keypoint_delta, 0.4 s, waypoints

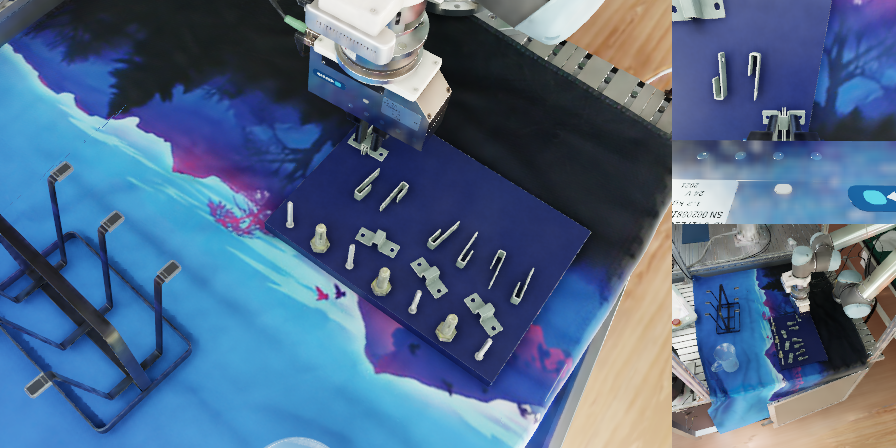R 77 688 506, 0 100 0, -85 0 53, 13. Camera 725, 5 87 49, 100 -5 0

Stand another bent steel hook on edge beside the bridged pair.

R500495500510501493489501507
